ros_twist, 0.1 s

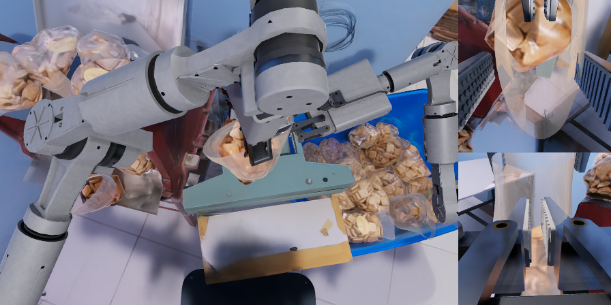R 437 14 375, -35 91 -24, 91 38 13, 8. L 418 59 403, 12 5 -99, -92 -38 -13, 63. Camera 191 74 896, 36 2 -93, 4 -100 0

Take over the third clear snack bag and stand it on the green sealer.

right_twist: {linear: {x: 0.000, y: 0.000, z: 0.000}, angular: {x: 0.00, y: 0.00, z: 0.00}}
right_gripper: {position: 0.005}
left_twist: {linear: {x: -0.010, y: -0.002, z: 0.062}, angular: {x: 0.00, y: 0.00, z: 0.00}}
left_gripper: {position: 0.065}
